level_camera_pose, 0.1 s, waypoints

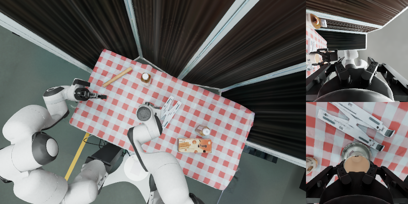R -43 1077 -20, 0 100 0, -12 0 -99, 70. L -285 861 73, 91 -40 -11, -40 -91 6, 75. Camera 1143, 0 100 5, 100 0 0
R489769245500600500488500401070 L429715268591460489460409506075

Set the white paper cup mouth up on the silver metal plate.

R489769245500600500488500401085 L429715268591459489460409506075
